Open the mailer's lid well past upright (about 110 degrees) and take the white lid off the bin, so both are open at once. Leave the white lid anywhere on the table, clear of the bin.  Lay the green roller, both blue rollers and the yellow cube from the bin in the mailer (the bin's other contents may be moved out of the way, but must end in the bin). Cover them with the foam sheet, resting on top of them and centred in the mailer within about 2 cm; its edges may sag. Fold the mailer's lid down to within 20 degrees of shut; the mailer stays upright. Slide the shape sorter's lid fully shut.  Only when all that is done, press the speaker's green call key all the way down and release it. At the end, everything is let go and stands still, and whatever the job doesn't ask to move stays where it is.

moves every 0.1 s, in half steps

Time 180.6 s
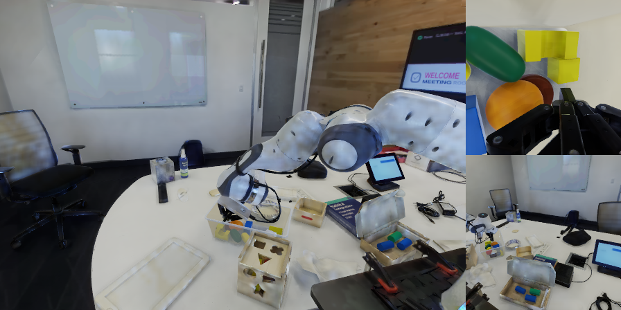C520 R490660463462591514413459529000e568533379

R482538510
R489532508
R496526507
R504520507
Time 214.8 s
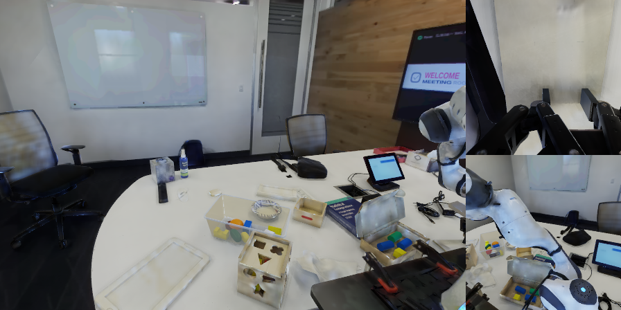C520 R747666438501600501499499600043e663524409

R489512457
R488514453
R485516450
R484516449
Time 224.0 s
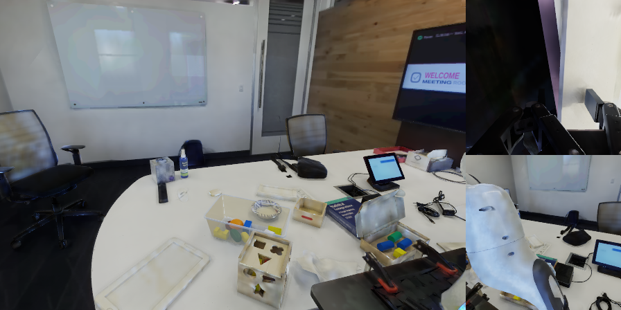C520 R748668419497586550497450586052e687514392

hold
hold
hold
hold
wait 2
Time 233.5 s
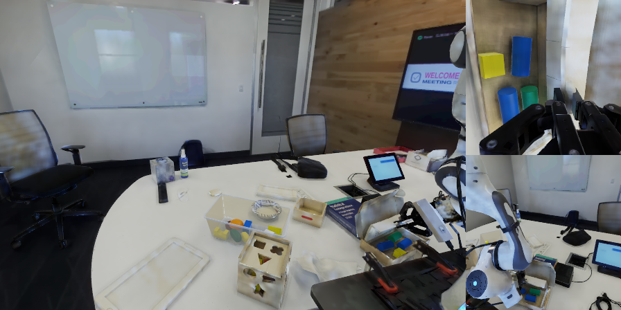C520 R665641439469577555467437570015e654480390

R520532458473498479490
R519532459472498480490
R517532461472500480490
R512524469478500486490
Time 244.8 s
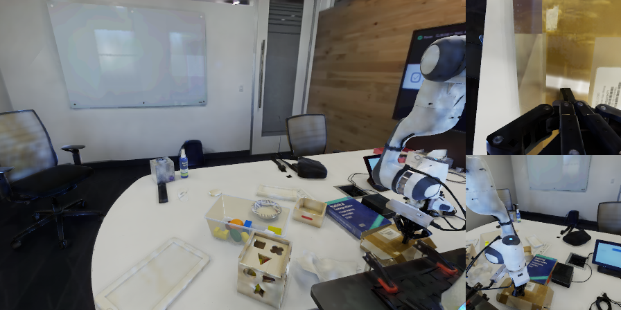C520 R671655431500600500455500589000e645489400

R499496501
R499496499
R499496499
R499496499
R499496499
R499496499
R499496499
R499496499
R499496499
R499496499
R499496499
R499496499
R500498497
R499498496
R499498496
hold
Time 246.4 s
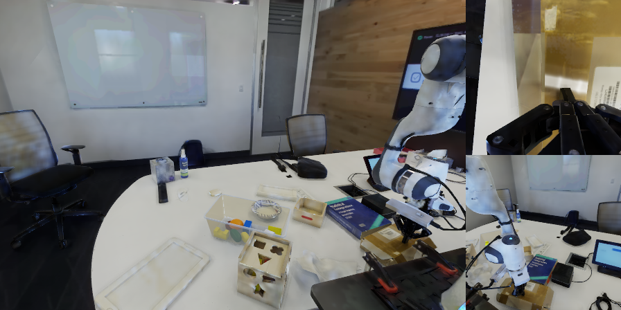C520 R671655431500600500455500589000e645489399

hold
R499466499
R500432500
R500402528
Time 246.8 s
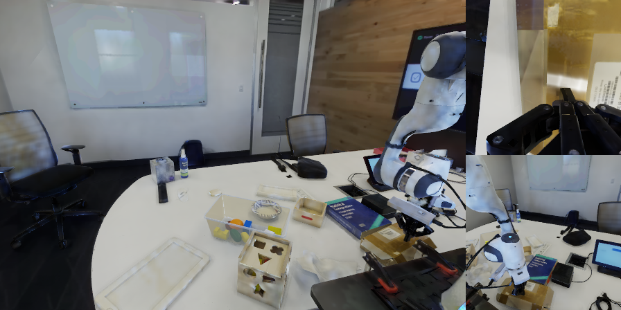C520 R672651431501600501454500589000e642486397

R497382557499504501500
R494408579497506503500
R492442586497506503500
R500478589496506501500
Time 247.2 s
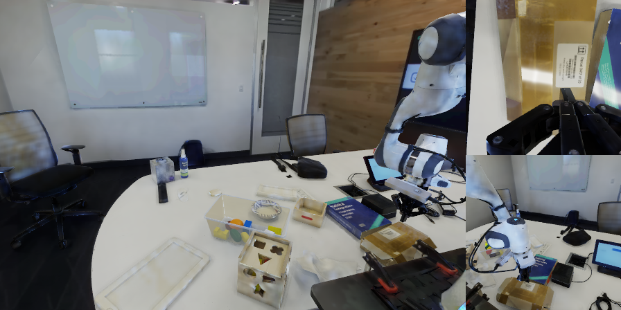C520 R671636442499600502455498589000e633478391

R513500571494506500500
R522512577494506497500
R525518585494506497500
R526520598493506496500
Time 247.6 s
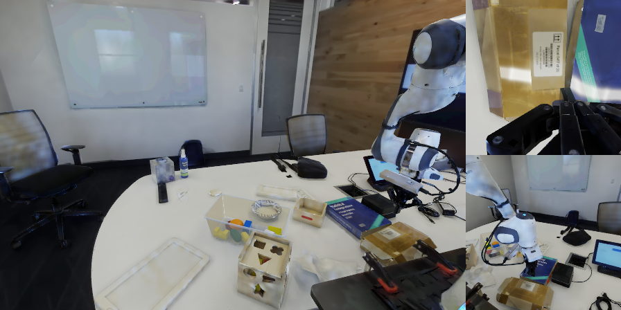C520 R671634453498600503457496590000e632480393

R522522585493504496500
R522522588493504496500
R523524592492506494500
R526522601492506494500
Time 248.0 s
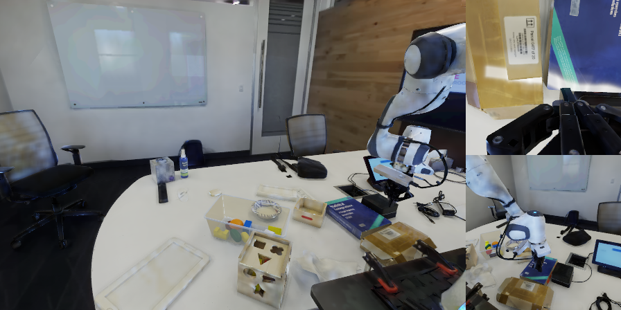C520 R672634465497600503459496591000e631485397

R523522584492504494500
R523522587493504493500
R523524584493504493500
R522522585492504494500
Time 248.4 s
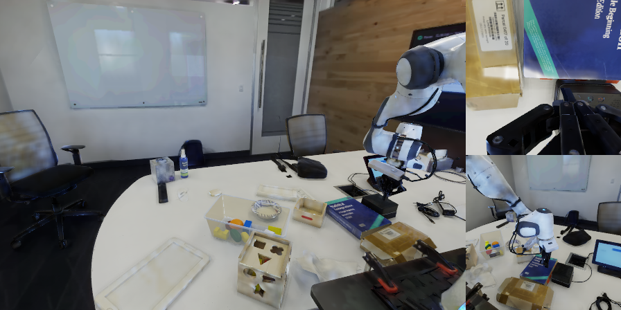C520 R673634477497600503461496592000e630491401

R522524579492504494500
R521524558492502494500
R522526548492502494500
R519526540492502494500
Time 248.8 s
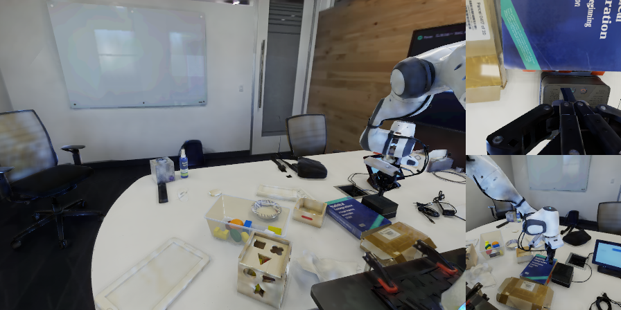C520 R674635486498600503462496592000e630496404

R519524537492502494500
R519522531493502496500
R520522528493502496500
R520520526493502496500
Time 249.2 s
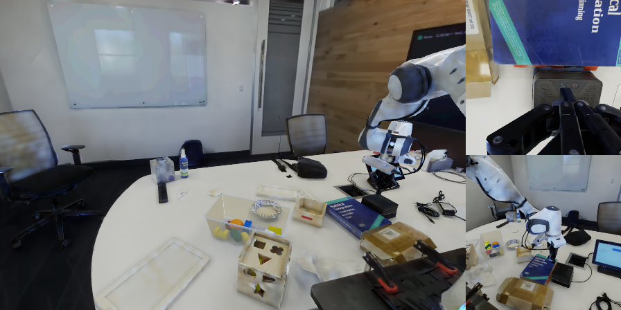C520 R675635490498600503463496593000e630498406

R518520524493502496500
R517520523492502494500
R514522517490502496500
R514522511490502496500
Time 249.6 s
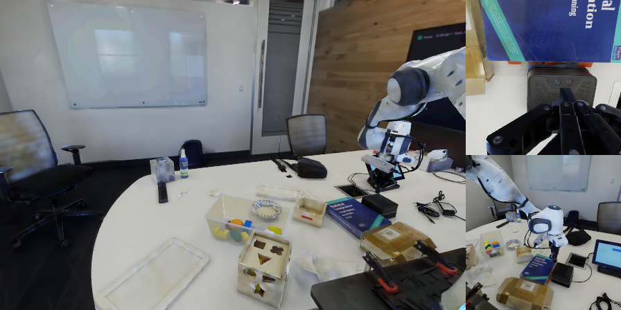C520 R675635493498600503463496593000e630500406

R513522507492502494500
R516522504493502496500
R514522503493502496500
R513520502493500496500
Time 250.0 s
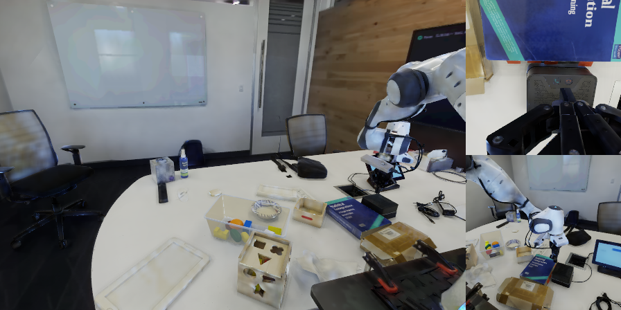C520 R676635493498600502464497593000e630501407

R511518503493500496500
R508514503
R504508504
hold
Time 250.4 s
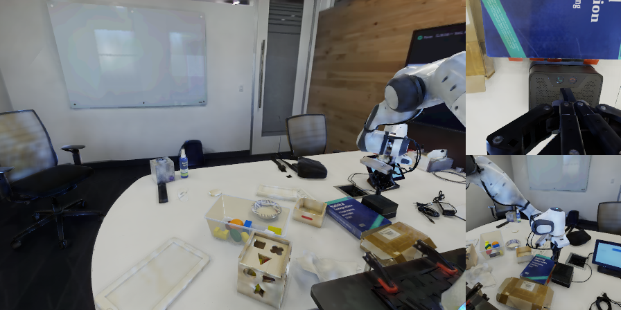C520 R677638494500600500464501593000e631504408

hold
R499494499
R497494497
R499496496
R496496496
R496496496
R496496496
R496496496
R496496496
R496496496
R496496496
R497496494
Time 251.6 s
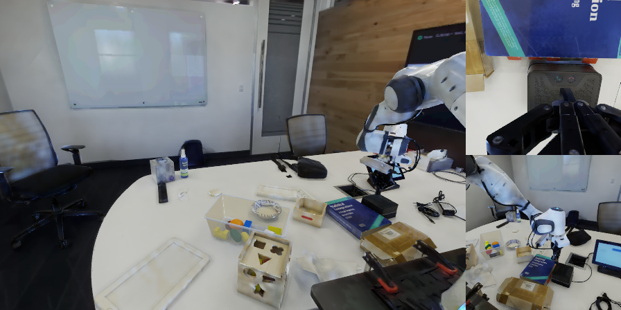C520 R677638494500600500464500593000e631505409

R497498494
R499500496
hold
hold
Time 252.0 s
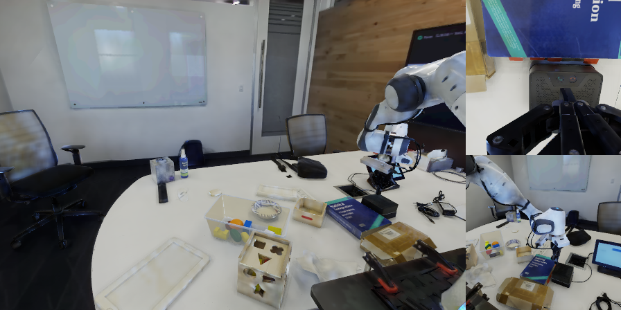C520 R677637493500600499464501593000e631504408

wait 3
R497514503
R499526504
R501538507
R507548510
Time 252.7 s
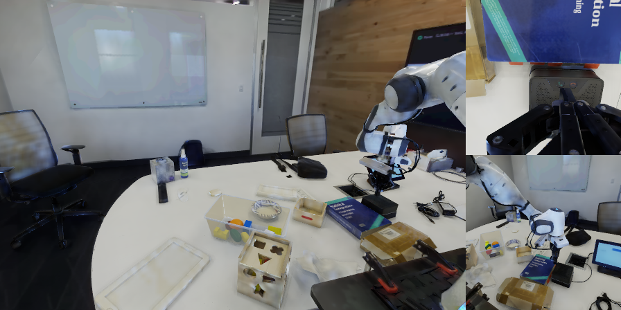C520 R675639493499600498463501593000e631505409

R511554514
R514554520
R515548524
R515542527507502499500
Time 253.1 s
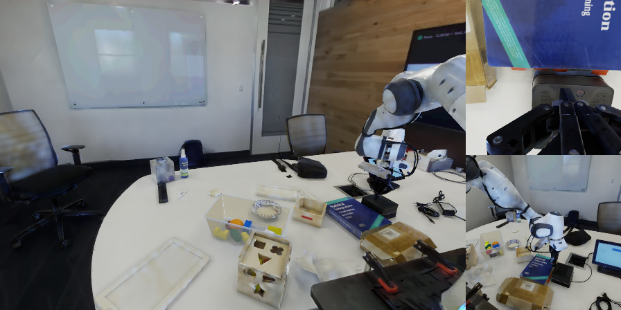C520 R675644491500600497463503593000e631507410

R514538528507502499500
R514534528507502499500
R514534528507502499500
R514534528507502499500
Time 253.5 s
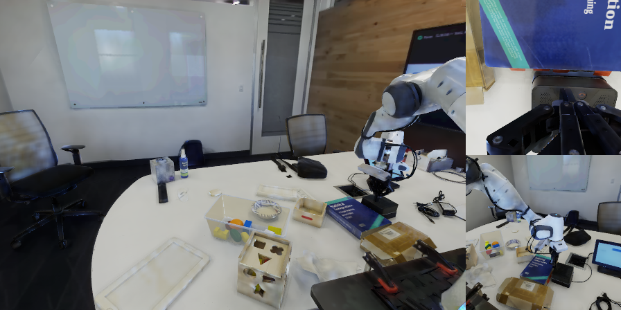C520 R675646491500600497463503593000e631509410

R512536527506502500500
R512536527507502501500
R512536527507502501500
R512536524508502500500
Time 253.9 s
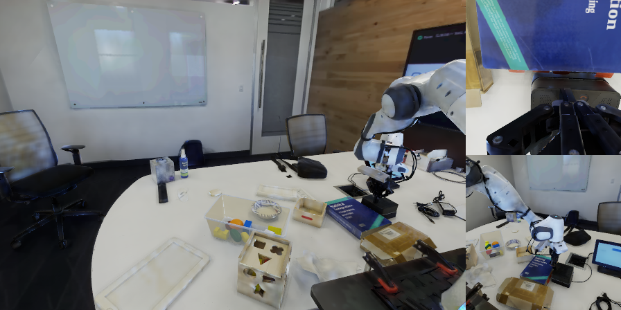C520 R675648491500600497463503593000e631511411

R512536524507502499500
R511536523507502499500
R511536523507502499500
R511536523507502499500
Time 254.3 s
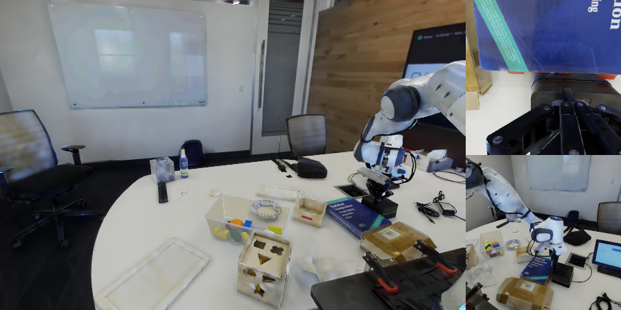C520 R675650491500600497463503593000e631512411

R511538523506502500500
R511542520506502500500
R511542520506502500500
R510542518506502500500
R510542518506502500500
R510542518506502500500
R510542518506502500500
R510542518506502500500
R510542518506502500500
R510542518506502500500
R510510518506502500500
R510480518506502500500
R504438507506502500500
R500398494
R485374464
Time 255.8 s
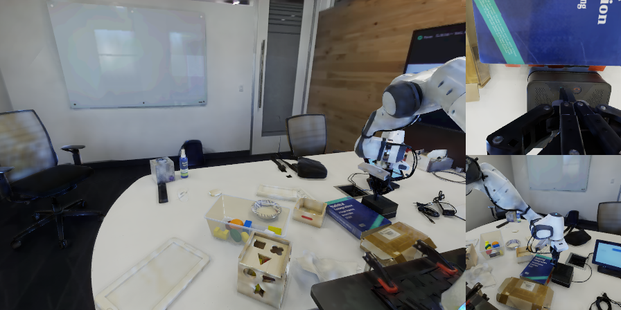C520 R676642493500600500464500593000e630507409

R470366435
R463382422
R463400416
R477438436
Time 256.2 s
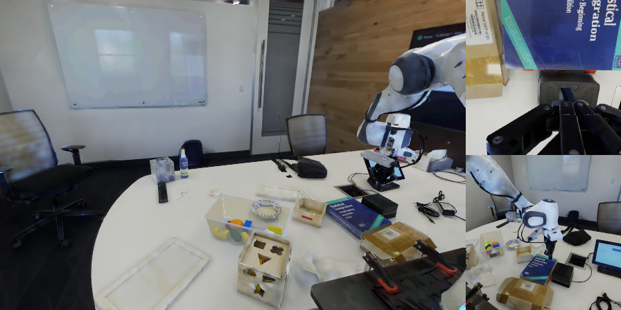C520 R670626485500600500463500593000e626491401

R492466457
R504486476
R513496490
R516498499
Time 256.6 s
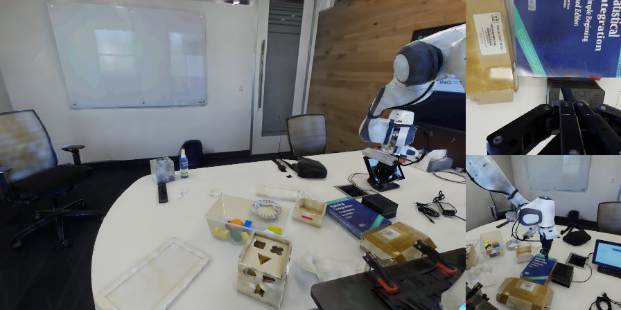C520 R669623481498600499464500593000e625487398

R513496504
R508496509
R504498507
R501500507
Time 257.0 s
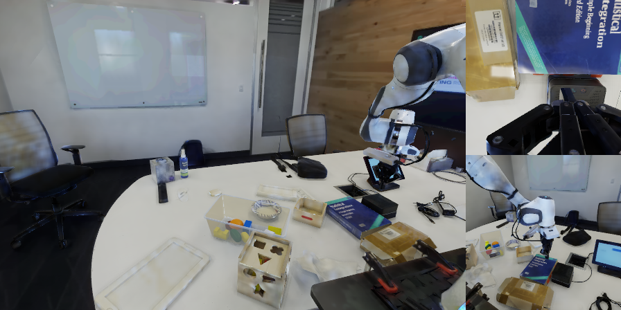C520 R670622480499600499464501593000e625486397

R501502507
R503502506
R503502506
R504502504
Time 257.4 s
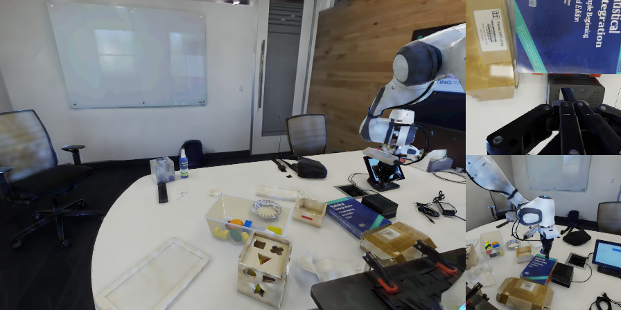C520 R670622481500600499464501593000e625487397

R503502503
R503504503
R503504503
R501504501
R500504503
R500502503
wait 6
R500500500500500500540
R500500500500500500540
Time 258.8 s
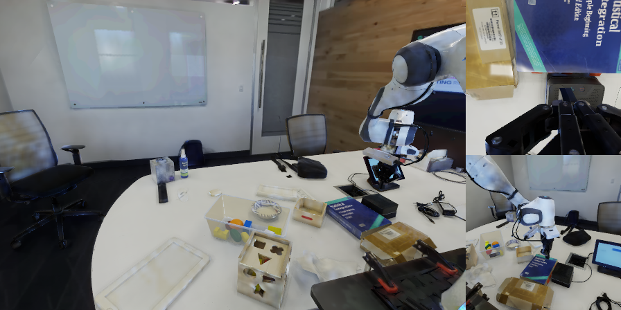C520 R670623481500600500464501593007e625487398

R500500500500500500540
R500500500500500500540
R500500500500500500540
R500500500500500500540
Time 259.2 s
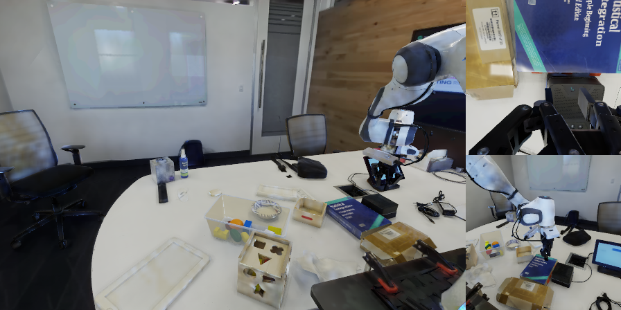C520 R670623481500600500464501593041e625487398

R500500500500500500540
R500500500500500500540
R500500500500500500534
R500500500500500500525
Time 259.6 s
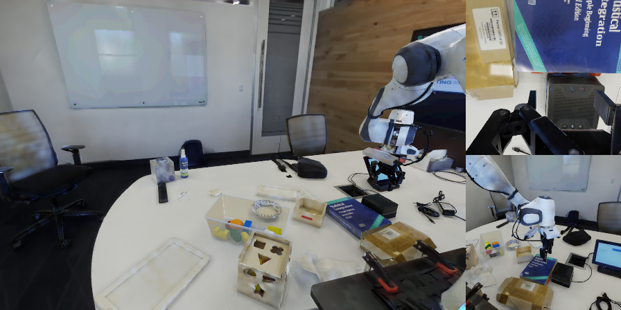C520 R670623481500600500464501593076e625487398

R500500500500500500517
R500500500500500500508
hold
hold
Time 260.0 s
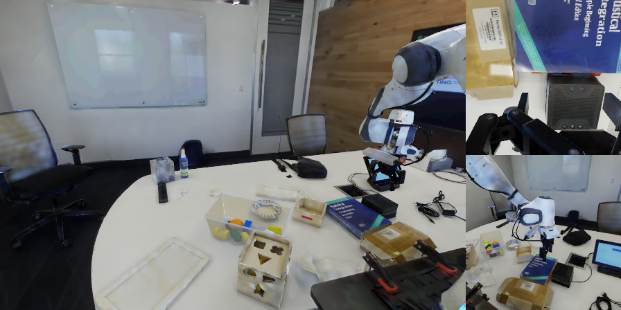C520 R670622481500600500464501593088e625487398

hold
hold
hold
hold
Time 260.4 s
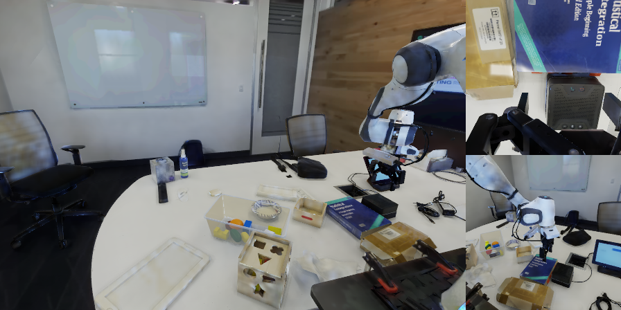C520 R670622481500600500464501593088e625487398

hold
hold
hold
hold
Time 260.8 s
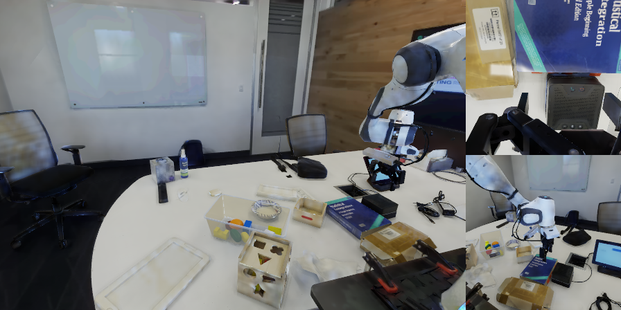C520 R670622481500600500464501593088e625487398

hold
hold
hold
hold
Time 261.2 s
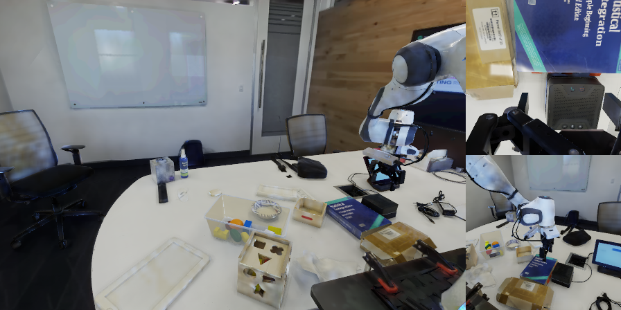C520 R670622481500600500464501593088e625487398

done
